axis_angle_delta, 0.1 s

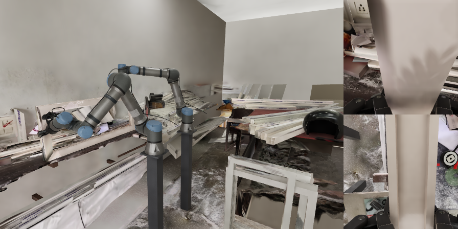R 538 23 352, 0 0 -100, 100 -6 0, 47. L 582 772 184, 87 -4 -49, -5 -100 1, 52. Camera -769 1497 600, 45 -87 -21, -89 -46 0

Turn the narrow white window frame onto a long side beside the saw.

right position: 0.0 0.0 0.1; rotation: 0.82 -0.54 0.18 0.3; gripper: 0.6
left position: 0.0 -0.1 -0.2; rotation: -0.66 -0.55 -0.51 0.1; gripper: 1.2
